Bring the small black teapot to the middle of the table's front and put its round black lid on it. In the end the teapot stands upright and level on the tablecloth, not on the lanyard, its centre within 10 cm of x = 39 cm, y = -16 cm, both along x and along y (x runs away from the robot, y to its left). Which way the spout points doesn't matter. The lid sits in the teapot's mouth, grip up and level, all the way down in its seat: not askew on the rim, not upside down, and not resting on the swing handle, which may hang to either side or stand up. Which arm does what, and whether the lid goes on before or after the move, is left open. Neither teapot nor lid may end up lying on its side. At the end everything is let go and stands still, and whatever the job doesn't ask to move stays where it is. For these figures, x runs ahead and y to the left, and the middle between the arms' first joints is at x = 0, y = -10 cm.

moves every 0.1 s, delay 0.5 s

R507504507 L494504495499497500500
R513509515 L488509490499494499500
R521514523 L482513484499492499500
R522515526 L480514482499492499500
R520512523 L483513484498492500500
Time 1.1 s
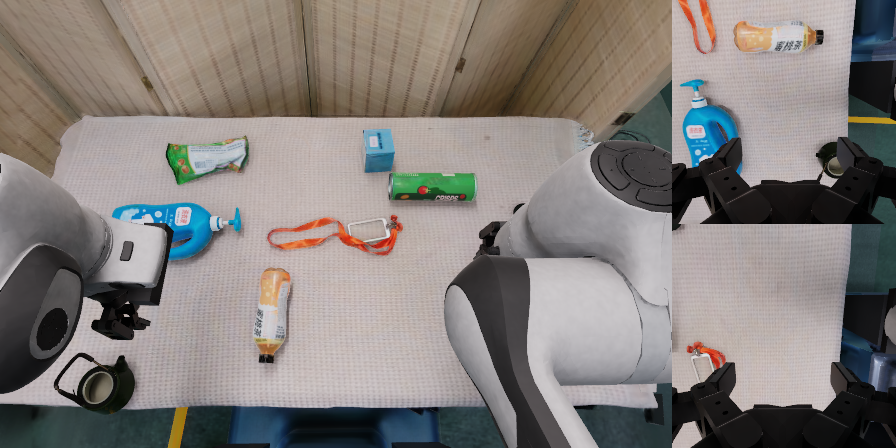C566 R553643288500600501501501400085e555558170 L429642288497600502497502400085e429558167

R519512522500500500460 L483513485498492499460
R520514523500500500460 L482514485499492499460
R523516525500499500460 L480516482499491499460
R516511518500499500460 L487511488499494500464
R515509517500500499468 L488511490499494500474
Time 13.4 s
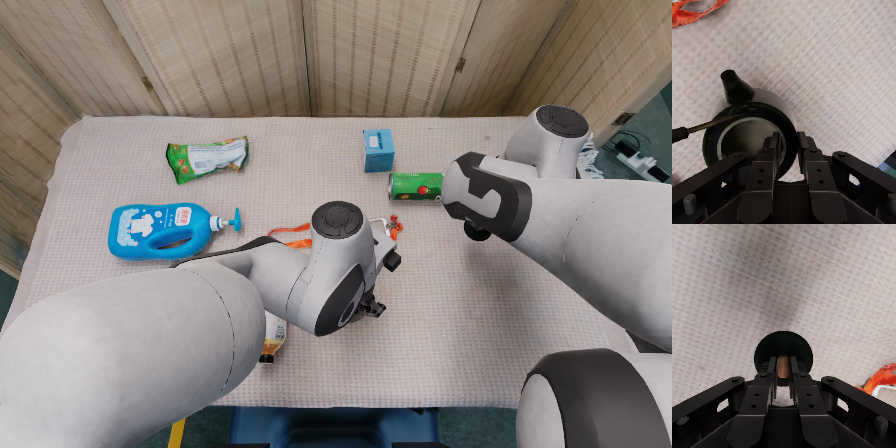C566 R573689336500600500407500463010e553559242 L510700295513598487571482433016e447559237

R487498494 L499500503
R492499496 L499500502
R495500497 L500500502
R494499497
R493499497 L500500502
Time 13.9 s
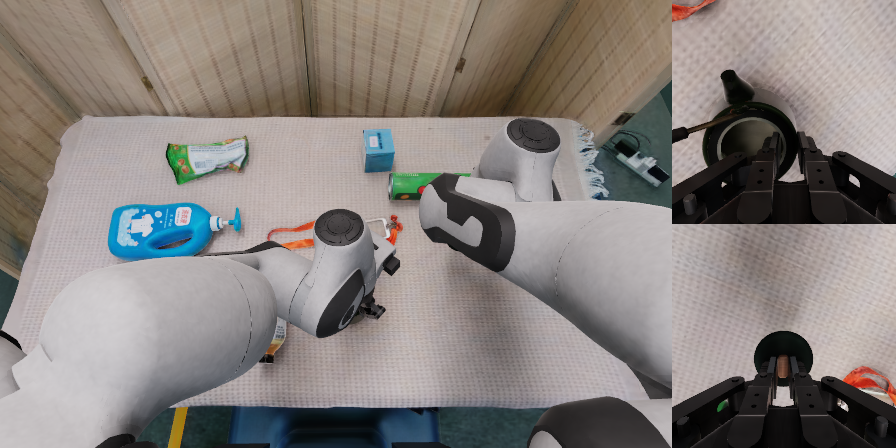C566 R562689330500600500407500463010e552557237 L510706295513598487572482433016e448562242

R494499497
R495500497 L500501500
R495499497
R496499499
hold
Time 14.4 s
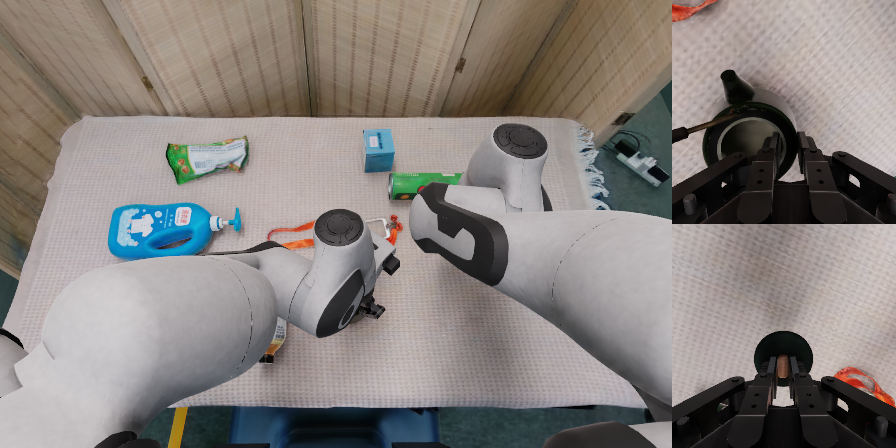C566 R558689328500600500407500463010e551556235 L510706296512598487572482432016e448562242

hold
hold
L500500500500500500520
L499500501500500500520
L500500500500500500520
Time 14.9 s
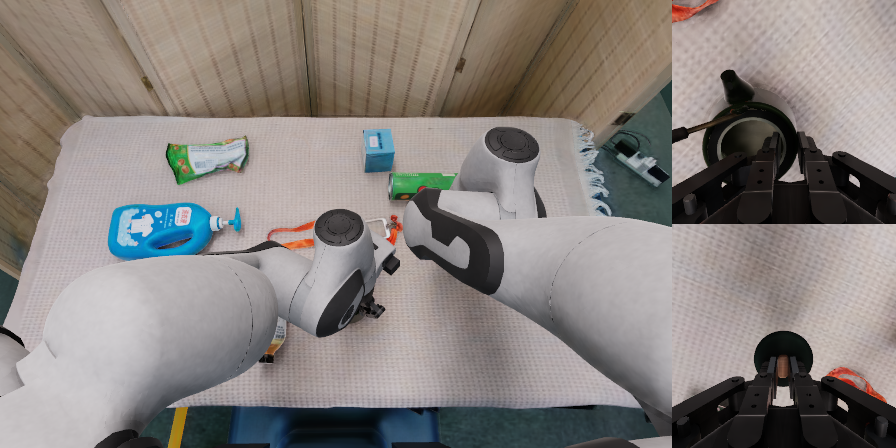C566 R555689327500600500407500463010e551555233 L510706296512598487572482432016e449562242

L499500499500500500512
L499490499
L499479499
L498467499
L496464498
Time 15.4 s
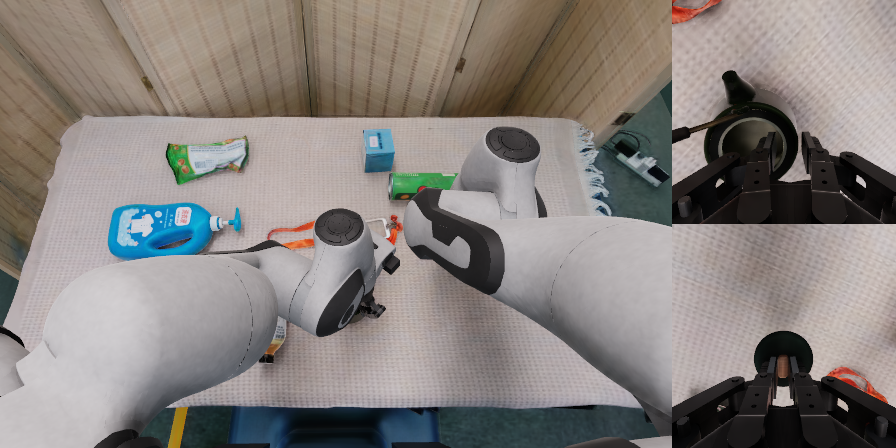C566 R555688327500600500407500463010e551555233 L510706296512598488572482432029e448562242

L495470498
R495499497 L487474498500500500500
R491497495 L479476498501500501500
R488496494 L472475498502500502500
R493496495 L483484498
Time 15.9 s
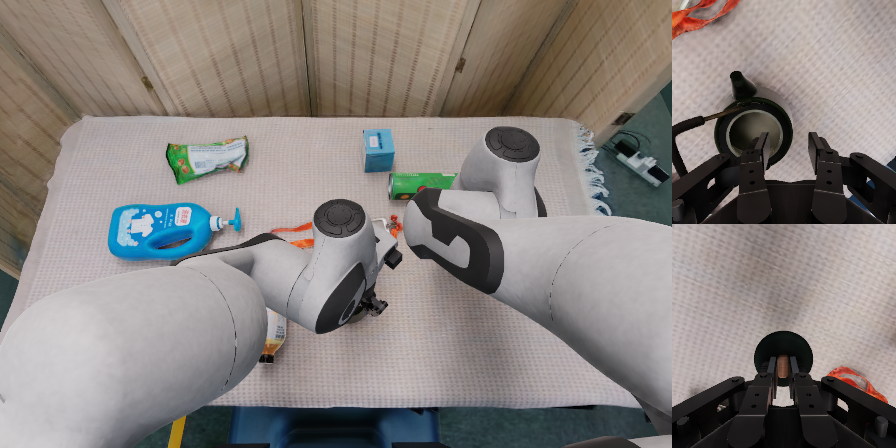C566 R555688327500600500407500463010e551555233 L510697296512599488572483432036e446559236

R490496493 L481490498501500501540
R483495491 L474493499500500501540
R476493488 L462488499501500501540
R486495492 L476489498501500500536
R488496492 L480495497501500500527
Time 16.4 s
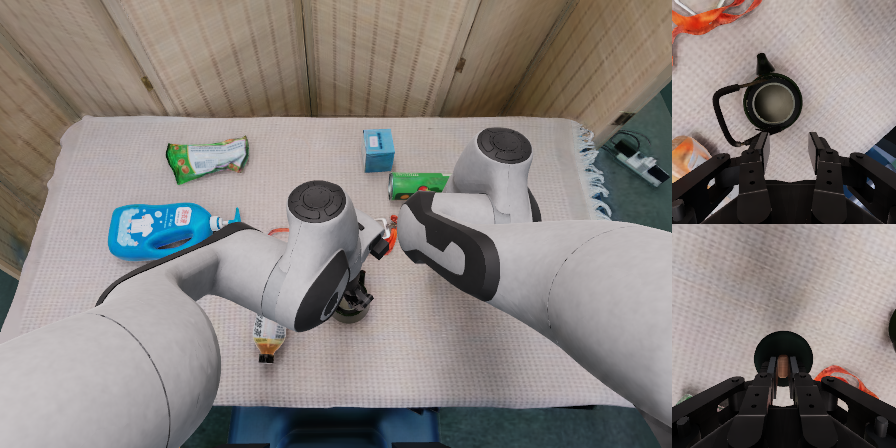C566 R552688326500600500407500463010e551555232 L501683296510599490572486432036e441553222

R483496490 L474498498501501501518
R473494486 L461495500502500502509
R482496490 L474494499
R486497492 L479496497
R483498491 L474497498501501501500
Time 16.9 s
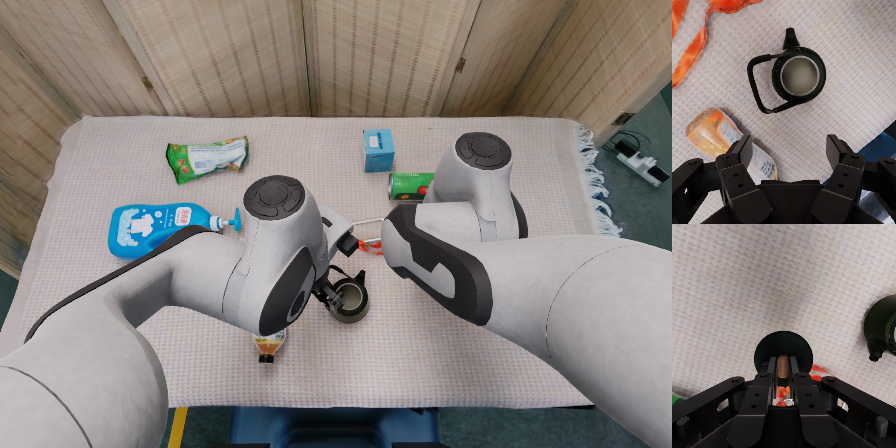C566 R544685322500600500407500463010e551553227 L489678296508599492573488432071e437551213

R473497486 L460495499502501502500
R483497490 L473496499
R486498492 L479497498
R483499491 L473497499501500501500
R473499486 L461495499502500502500
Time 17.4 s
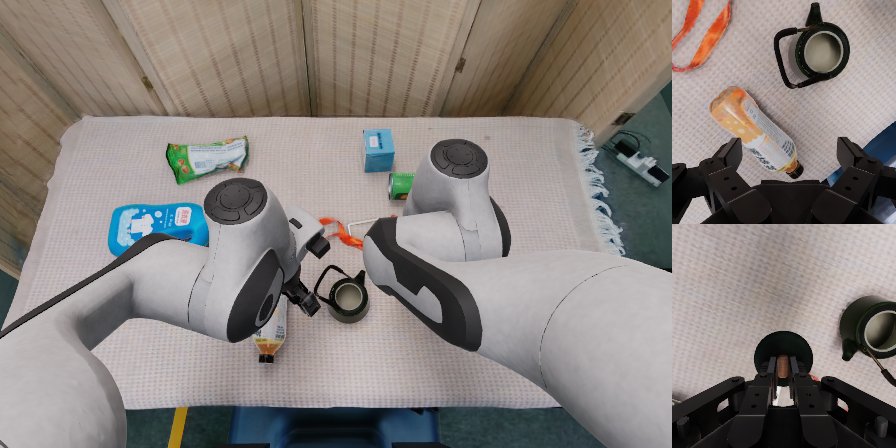C566 R534684318500600500407500464010e551552224 L475677296506600494573491432085e435550207

R483499490 L474496498
R488499493 L481497498
R488499494 L480498500500500501500
R482499491 L474497500501500502500
R486499492 L480497498
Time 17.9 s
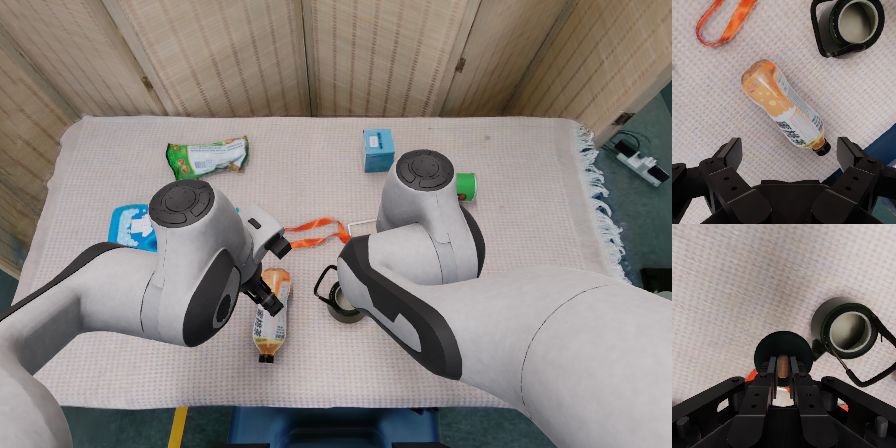C566 R523683313500600500407500463010e550552222 L459675296504600497573495432085e433550200

R494499495 L490498498
R495499496 L490499499
R494499496 L489499499
R494500496 L490498499
R495500497 L492498499501500501500
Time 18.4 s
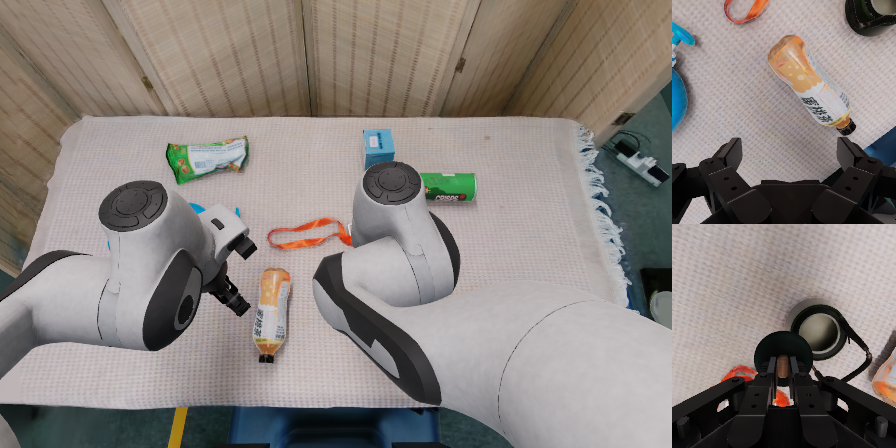C566 R514683309500600500407500463010e549552220 L447673296501600498573498432085e432550196

R496500497 L493499499
R495499497 L492500498
R495499497 L491499499
R497499498 L495499500
hold
